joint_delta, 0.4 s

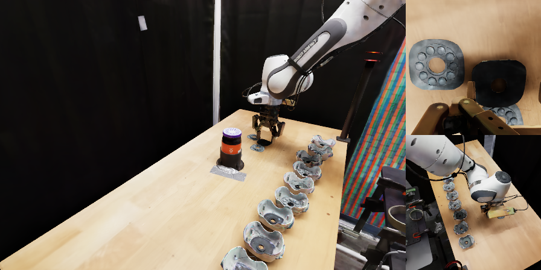R joints -15 38 3 -106 -1 143 -93, 619 -121 24, -3 2 -100, -99 14 3, 68. Camera 338 646 442, 57 -68 -46, -77 -64 0

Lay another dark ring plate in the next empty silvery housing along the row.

R505515496499490532494499
